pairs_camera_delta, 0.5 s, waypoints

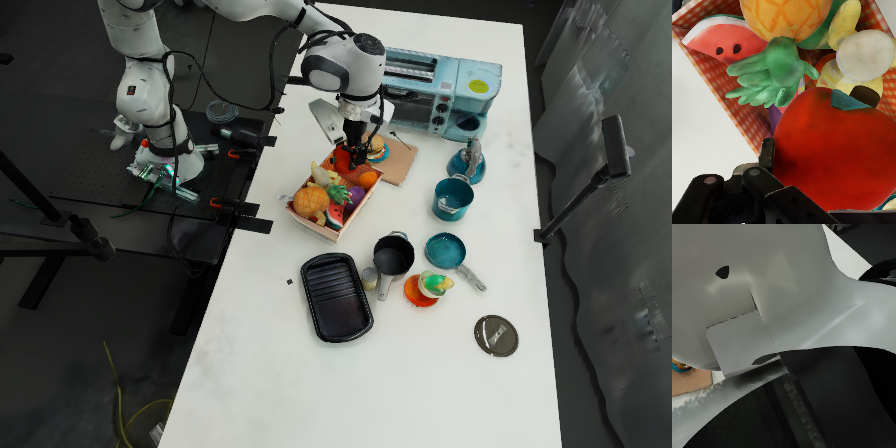R 26 -178 1179, -13 57 81, -43 -77 47, 78. Camera 1112, 1 -54 -84

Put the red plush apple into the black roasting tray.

position x=-6 y=+62 z=-68 rotation rx=+0.5 ry=-1.0 rz=-2.9 grip=-40
